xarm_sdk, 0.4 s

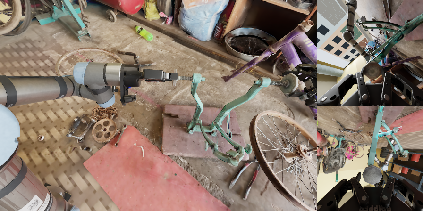R 592 -276 405, -26 97 1, -95 -26 -18, 76. L 499 72 407, 26 -96 -1, 63 18 -76, 56. Camera 152 4 751, 54 19 -82, 33 -94 -1
right.set_servo_cartesian([591.5, -276.0, 405.2, -88.3, 79.4, 16.9])
right.set_gripper_position(739)
left.set_servo_cartesian([498.8, 71.7, 406.8, -90.4, 40.5, -165.0])
left.set_gripper_position(548)

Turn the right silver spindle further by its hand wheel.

right.set_servo_cartesian([591.5, -276.0, 405.2, -88.3, 79.3, 16.9])
left.set_servo_cartesian([499.7, 70.8, 405.8, -264.5, 87.3, 20.8])
left.set_gripper_position(379)
